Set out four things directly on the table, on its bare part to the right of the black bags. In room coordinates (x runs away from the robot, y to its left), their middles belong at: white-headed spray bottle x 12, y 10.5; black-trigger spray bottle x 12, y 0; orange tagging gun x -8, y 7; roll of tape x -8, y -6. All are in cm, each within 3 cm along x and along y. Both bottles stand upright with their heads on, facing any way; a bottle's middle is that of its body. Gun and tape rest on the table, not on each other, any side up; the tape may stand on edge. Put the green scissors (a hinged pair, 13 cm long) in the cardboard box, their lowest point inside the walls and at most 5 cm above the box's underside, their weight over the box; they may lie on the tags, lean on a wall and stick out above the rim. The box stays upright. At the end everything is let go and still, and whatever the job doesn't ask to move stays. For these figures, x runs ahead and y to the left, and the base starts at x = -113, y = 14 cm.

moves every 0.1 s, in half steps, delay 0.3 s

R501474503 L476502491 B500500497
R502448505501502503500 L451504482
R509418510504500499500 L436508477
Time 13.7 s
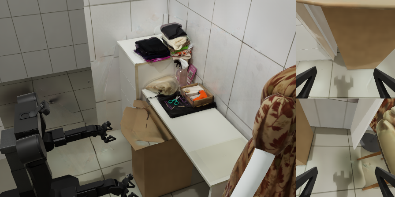C534 R484857529581556517530485406099e375832486 L437854657577551537534515407100e324832622

R513406511505500498500 L437510481
R521406508505502493500 L451498488
R520404509505502493500 L453496489
R514410507505502498500 L448498485
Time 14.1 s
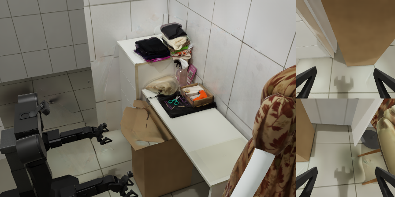C534 R482851530577561516530487406099e376832487 L429855653577552536533515407100e316832620

R516412508506500496500 L450502486
R516410508504502495500 L448502485
R514410509503502497500 L447500487
R516412508504500495500 L449500488
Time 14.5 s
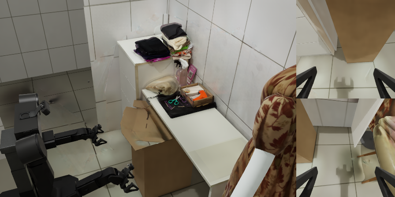C534 R483837532576562516530489405099e381831488 L420856650577552536533515407100e307831616

R517410511504500495500 L449502488
R514412509505502498500 L448498485
R515414512506502496500 L450502486
R516412514506502496500 L448502485
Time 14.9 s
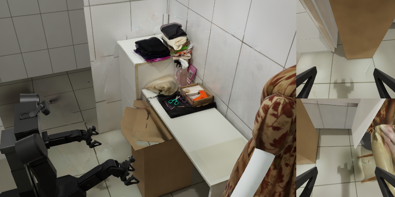C534 R484824533575564516529490405099e387829491 L411856646577552536533515407100e298830613

R515414516504502499500 L447500487
R515418518 L450500486
R518414521506500496500 L448504485
R513420522506500500500 L450500486
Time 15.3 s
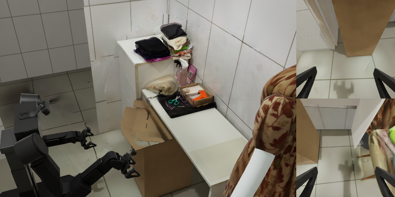C534 R485812534574566516528491405099e395827493 L404857644577552536533515407100e290827610

R517420523505500498500 L450502486
R516446525504500499500 L448528485
R510472521 L469518491
R503484514 L476514496497498508500
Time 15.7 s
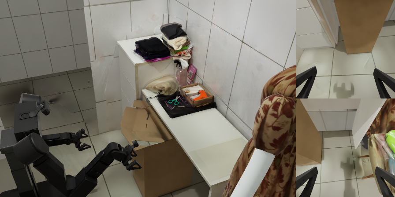C534 R488797537572567516527494404099e405822499 L393858640577552536533516407100e281823607

R504476506 L489492500
R504470506 L491484501
R511446510 L472490494
R515430512499500502500e653294292 L457494489
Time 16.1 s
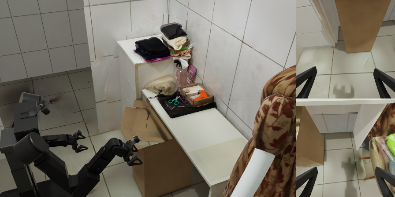C534 R489792539572567518528496404099e409819501 L389859638579550536534515407100e277820605

R518404520501502503500e687230274 L437504481497498509500
R528402482479506499500e669220311 L443492481
R523428479482508502500e605280400 L456494486
R513460494487502500500 L471496492
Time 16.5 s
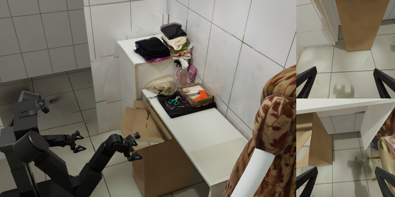C534 R489786547569568526530506405099e417808493 L384859637578552536533515407100e274816603

R507474511 L475498493
R507480509e521450501 L477496494
R511466510500502500500e523438502 L471500492
R515454499 L475498493
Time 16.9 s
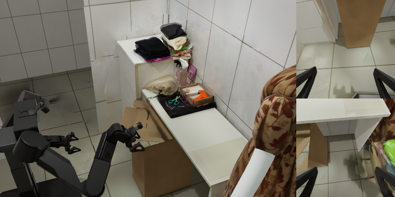C534 R492772544570569519527499404099e438772472 L377859634578552536533515407100e267811601

R515472495500504500500 L482496496
R511484498 L484496496
R511480500e511446493 L484496496
R508474501e513436492 L482498496
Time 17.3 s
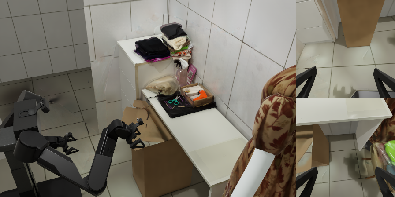C534 R493768547569570519527500404099e441765473 L373859633577552536533515407100e265809600

R512466490495502496500 L484496496
R509478493 L486496497
R508490495 L489496500
R506492496e504474495 L494496500
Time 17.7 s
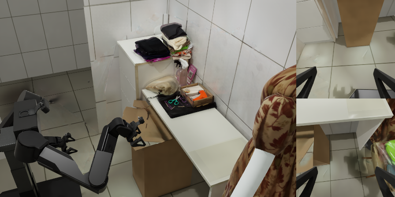C534 R493766548567571519527501404099e443758473 L371860632578552536533515407100e263808599

R505492498e504474495 L496496501
R508486490 L496496501
R505490491 L496496501
R504494495 L494498500
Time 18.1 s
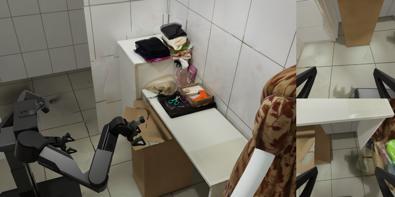C534 R493766549566572520528501404099e443756473 L371860632578552536533515407100e263807599

R503494499 L496498501
R503494499
hold
hold
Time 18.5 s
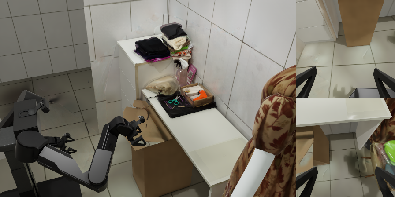C534 R494764548567572519527500404099e443755472 L370859632577552536533515407100e262807598

hold
hold
hold
hold
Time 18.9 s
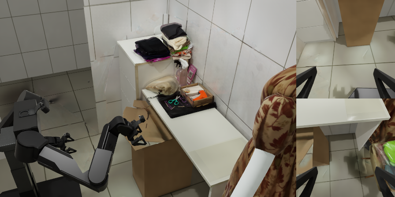C534 R494764547568571519527500404099e443754472 L370859632577552536534515407100e262807598

B504503501
B508506502
B513508502
B516510502
B517511502
B517511502
B517512502
